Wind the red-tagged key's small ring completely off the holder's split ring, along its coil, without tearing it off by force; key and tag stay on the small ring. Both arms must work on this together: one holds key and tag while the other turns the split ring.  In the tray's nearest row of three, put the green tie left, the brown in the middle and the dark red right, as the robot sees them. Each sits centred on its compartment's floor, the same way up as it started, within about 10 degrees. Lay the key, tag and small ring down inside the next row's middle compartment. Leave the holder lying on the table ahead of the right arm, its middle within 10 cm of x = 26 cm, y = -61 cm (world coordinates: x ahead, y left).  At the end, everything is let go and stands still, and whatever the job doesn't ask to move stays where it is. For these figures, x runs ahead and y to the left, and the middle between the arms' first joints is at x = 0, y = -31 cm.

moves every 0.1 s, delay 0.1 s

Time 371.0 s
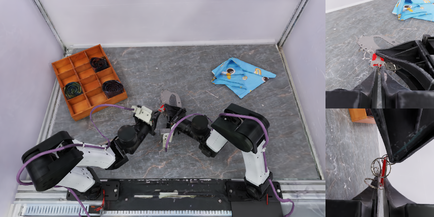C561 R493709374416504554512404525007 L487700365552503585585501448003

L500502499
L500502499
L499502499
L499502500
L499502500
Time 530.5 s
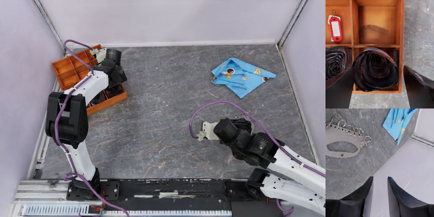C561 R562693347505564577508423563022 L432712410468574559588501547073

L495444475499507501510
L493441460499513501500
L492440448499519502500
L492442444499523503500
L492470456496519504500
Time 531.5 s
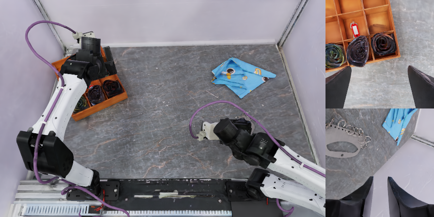C561 R562693347505564577508423563022 L430678396481568570596498528085

L498517495494503502500
L499510497496501501500
L500503499
hold
L500498501
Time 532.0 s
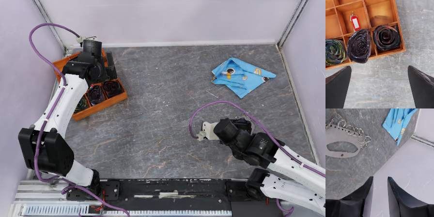C561 R562693347505564577508423563022 L430683394482573566597502525085

L500498501
L500498501
L500498501
L500498501
L499498501
L500498501
L500498501
L500498501
L499498501
L500498501
L499498501
L499498501
L500498501
L500498501
L500509511500495500488
L501520521499491499488
L502525525499489499492
L503529530499486499500
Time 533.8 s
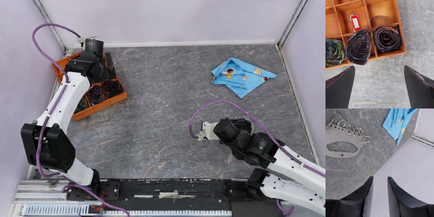C561 R562693347505564577508423563022 L430687397479575563596503529074

L504525531501485499500
L504517531503485499500
L505518525504489499500
L506517517504493499500
L506515514504496500500
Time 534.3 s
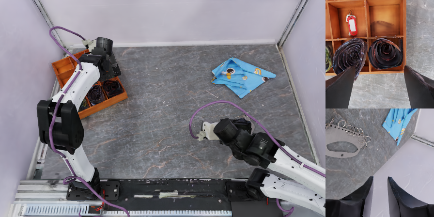C561 R562693347505564577508423563022 L429699406470578555590504543073

L506511511504498500500
L506514507503499501500
L506515504
L506516502
L506517501
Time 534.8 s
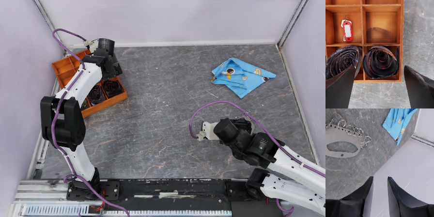C561 R562693347505564577508423563022 L430702409469576557589501546073

L506517501
L506518500
L506518500
L506515499
L506512499
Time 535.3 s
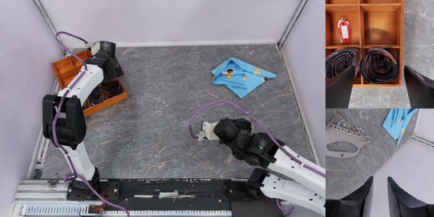C561 R562693347505564577508423563022 L430706410469576558589501546073

L506509498
L505508497
L505509497
L505509496
L505507497
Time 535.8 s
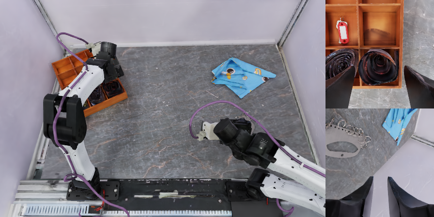C561 R562693347505564577508423563022 L430707410469575558589501546073

L503504499
hold
hold
hold
hold
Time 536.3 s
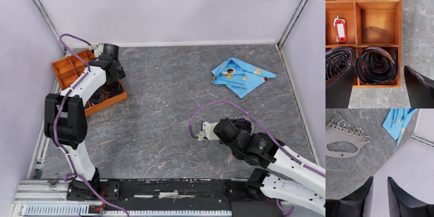C561 R562693347505564577508423563022 L431708410468575558589502546073

hold
L499503498
L498504497
L498507497
L498506499
L499504501
L499504503
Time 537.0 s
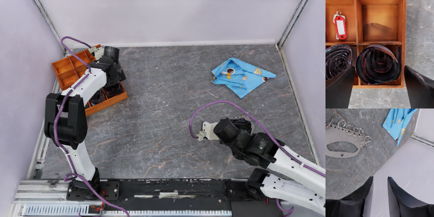C561 R562693347505564577508423563022 L431711408468576557589503546073

L499505503
L499506502
L499508501
L499508502
L499506502
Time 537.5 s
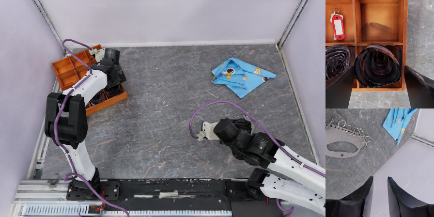C561 R562693347505564577508423563022 L431714409468576557589503546073

L499505502
L499505502
L499503502
L499502502
hold
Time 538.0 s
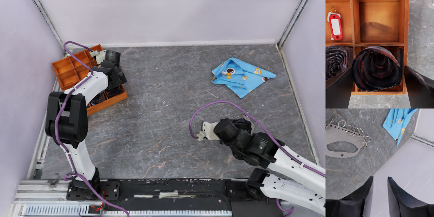C561 R562693347505564577508423563022 L431717409468575557589503546073

L499499501
hold
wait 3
L499499500500500499492
L500499500500500499492
L500499500500500499484
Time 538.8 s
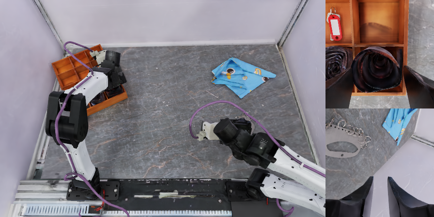C561 R562693347505564577508423563022 L431717409468575558589502546069

L501499500500500499484
L501499500500500499486
L501499500500500499491
L501499500500500499492
L501499500500500499492
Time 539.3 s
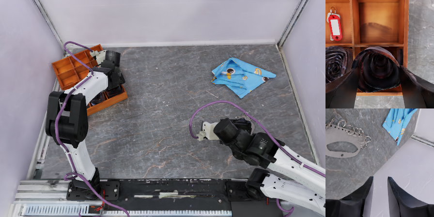C561 R562693347505564577508423563022 L431717409468575558589502546059

L501500500500500500492
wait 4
L501497500
L500494500
L501493498
L502493496
L503494495
L502495495
L502497495
L502499495
L502500495
L502501495
L502501495
L502501495
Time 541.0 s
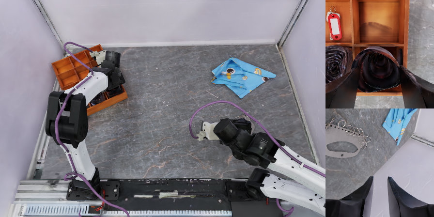C561 R562693347505564577508423563022 L431717409468575558588502547059

L502500495
L502500495
L502500495
L501500496
L501500496
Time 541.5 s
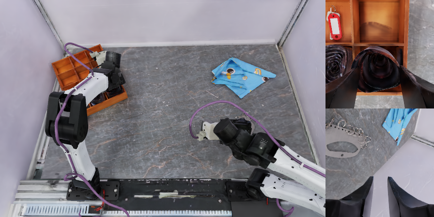C561 R562693347505564577508423563022 L431717409468575558588502547059

L501501497
L501501497
L500501498
L500501498
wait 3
L500500499499500500515
L500500499499501500515
L500501499499501500512
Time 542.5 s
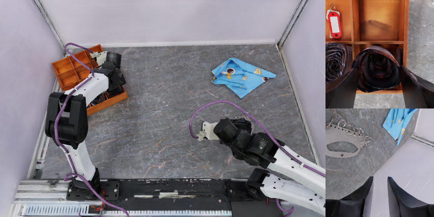C561 R562693347505564577508423563022 L432717408468575557589502546066

L500498503
L500497505
L499496506
L499496506
L499496506
L499496505
L499496505
L499497505
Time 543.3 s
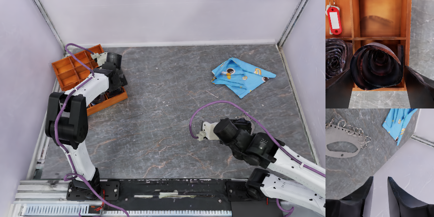C561 R562693347505564577508423563022 L432718407468576556589503546073

L500497503
L500498502
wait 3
L500483500
L500467501
L499453498500500500513
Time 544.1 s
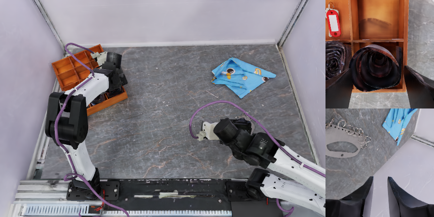C561 R562693347505564577508423563022 L432717408469576557589503546073

L499443495501500500513
L496439478501506500509
L494440463500512502500
L492442450499518503500
L490445445499520503500
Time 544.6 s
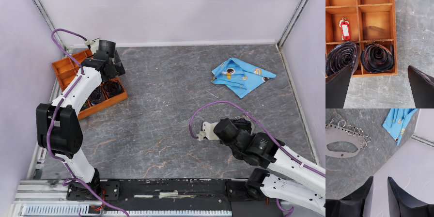C561 R562693347505564577508423563022 L432693405473571565592498540085

L491472457496515503500
L494498473492510503500
L499518487490506503500
L500526492489503502500
L499523494491501502500
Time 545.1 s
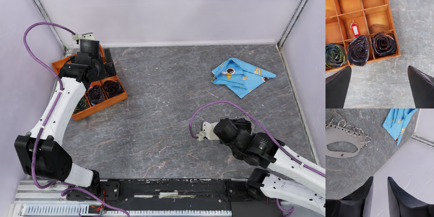C561 R562693347505564577508423563022 L430677394482567572597498526085

L498521496492500501500
L498518497493500501500
L499511498495500500500
L499504498
hold
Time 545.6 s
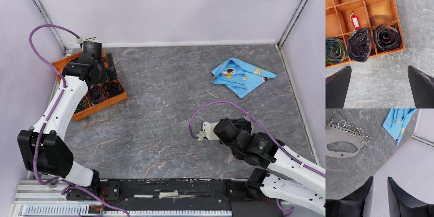C561 R562693347505564577508423563022 L430683393482573566597502525085

L499497501
L499497501
L500497501
L500497501
L501497501
L501497501
L501497501
L501497501
L501497501
L500497501
L500497501
L500497501
L500497501
L500497501
L501497501
L500497501
L500497501
L500497501
L501497501
L500497501
L500498500
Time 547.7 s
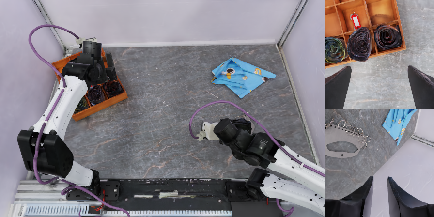C561 R562693347505564577508423563022 L430683393482573566597502525085

hold
hold
hold
hold
hold
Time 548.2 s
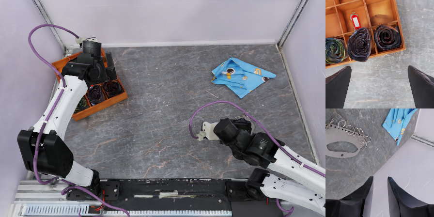C561 R562693347505564577508423563022 L430683393482573566597501525085

done
